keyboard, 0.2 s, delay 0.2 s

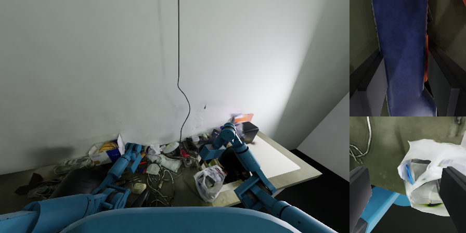R 179 608 390, -32 95 -4, 88 31 35, 53. L -353 846 488, 0 100 0, 20 0 98, 28. Base. Camera 866, -2 53 85, 100 3 0

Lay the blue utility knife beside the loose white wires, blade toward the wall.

R> x1 L> a1 r8 s3 k1 x8
